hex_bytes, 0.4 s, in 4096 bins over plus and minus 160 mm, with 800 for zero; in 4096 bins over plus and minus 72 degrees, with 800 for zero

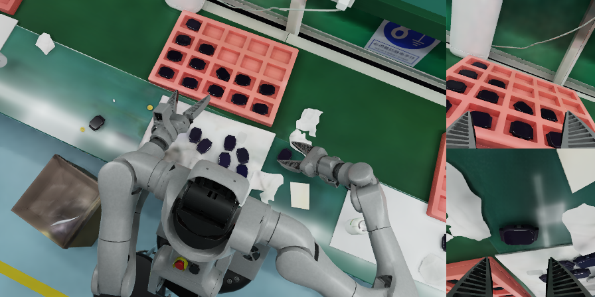R 227 1327 305, -53 74 42, -63 -2 -77, 77. L -118 1250 499, 40 39 83, 90 -33 -28, 119. Camera 1392, -1 97 24, 100 1 0

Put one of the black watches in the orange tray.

80880382E7F18197DA5A180080080080080080002B
